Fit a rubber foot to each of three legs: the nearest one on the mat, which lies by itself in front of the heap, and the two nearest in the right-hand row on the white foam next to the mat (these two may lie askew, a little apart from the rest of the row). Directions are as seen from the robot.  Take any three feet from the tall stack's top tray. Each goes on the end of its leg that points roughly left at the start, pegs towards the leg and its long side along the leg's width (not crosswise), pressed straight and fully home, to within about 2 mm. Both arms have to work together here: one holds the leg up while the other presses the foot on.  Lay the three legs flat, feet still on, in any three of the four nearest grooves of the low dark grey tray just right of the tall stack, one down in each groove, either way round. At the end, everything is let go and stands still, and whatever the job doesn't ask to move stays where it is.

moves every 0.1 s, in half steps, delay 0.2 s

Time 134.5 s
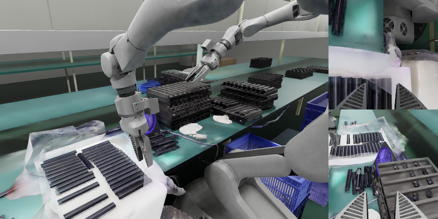C521 R533559503434566465450496587047e670484510 L485606394518598499563488423047e519473345

R382542453505492497500 L449532433505498505495
R392542444 L469522452503498503500
R430534454 L488510478
R458526468 L495502489
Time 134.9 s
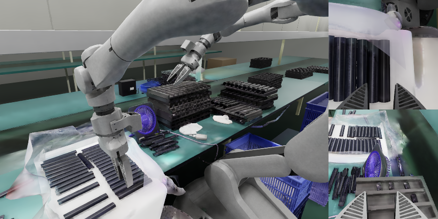C521 R512562503438571466444489582047e645487504 L472612380514599504564494423042e519477344

R483514484 L498500494
R495506489 L498500494
R498502494 L498500494
R498502494 L498500494
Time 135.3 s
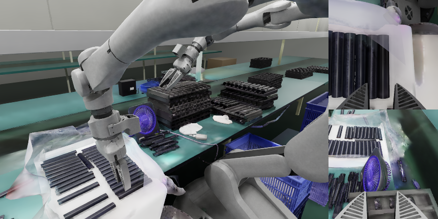C521 R502567498438571466443490582047e634493497 L471613378514599505563495423041e519478344

R500502494 L499500496
R500502494
R501500496
hold
